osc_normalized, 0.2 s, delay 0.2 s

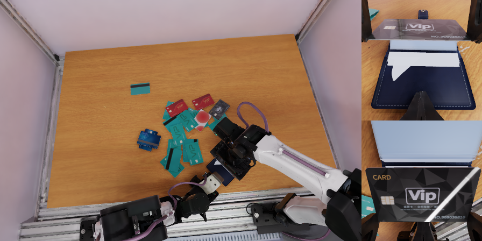R 177 -126 67, -13 16 -98, -77 -64 0, 84. L 146 -90 16, 56 -70 -43, -78 -63 1, 0. Camera 68 32 864, 34 -1 -94, -9 -100 -2

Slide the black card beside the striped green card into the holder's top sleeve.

[-0.014, 0.000, -0.046, 0.000, 0.000, 0.000, -0.74, 0.002, 0.000, 0.000, 0.000, 0.000, 0.000, 1.00]
